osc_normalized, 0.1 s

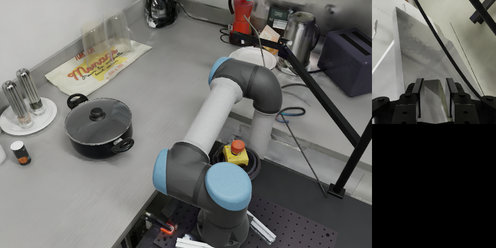R 312 -58 -238, 21 -88 -43, -62 22 -75, 22. Camera -472 -156 981, 61 36 -71, 51 -86 0

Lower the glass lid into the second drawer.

[0.010, -0.016, 0.030, -0.004, -0.095, -0.047, 0.49]
